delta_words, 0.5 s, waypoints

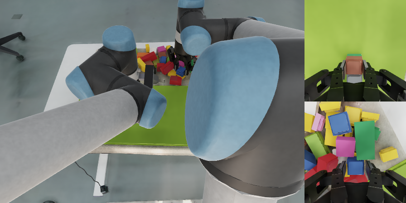R 104 588 565, -1 100 0, 82 0 -58, 39. L -88 578 385, 0 100 0, -4 0 -100, 30. Camera 625, -3 82 57, 100 3 0

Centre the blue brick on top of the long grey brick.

R right 0 tipaway 0 close 39 L left 1 down 2 near 1 tipaway 0 close 30
